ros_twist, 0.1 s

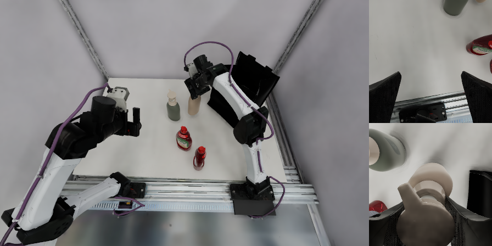R 454 -37 194, 43 35 -84, 61 -79 -1, 48. L 199 235 323, 76 -13 -63, -18 -98 -1, 86. Camera -119 11 855, 51 1 -86, 2 -100 0

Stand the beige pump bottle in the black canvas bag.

right_twist: {linear: {x: -0.003, y: -0.003, z: 0.003}, angular: {x: 0.01, y: 0.03, z: 0.00}}
right_gripper: {position: 0.005}
left_twist: {linear: {x: 0.000, y: 0.000, z: 0.000}, angular: {x: 0.00, y: 0.00, z: 0.00}}
left_gripper: {position: 0.086}
